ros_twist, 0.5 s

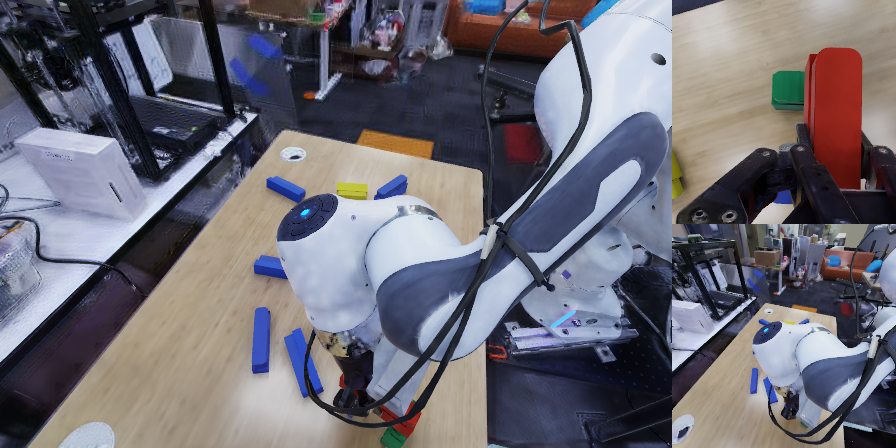R 413 334 143, -36 16 -92, 44 90 -1, 32. Camera 478 506 686, 8 -69 -72, -99 -16 5

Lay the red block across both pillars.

twist: {linear: {x: 0.000, y: -0.001, z: -0.006}, angular: {x: 0.00, y: 0.00, z: 0.00}}
gripper: {position: 0.000}
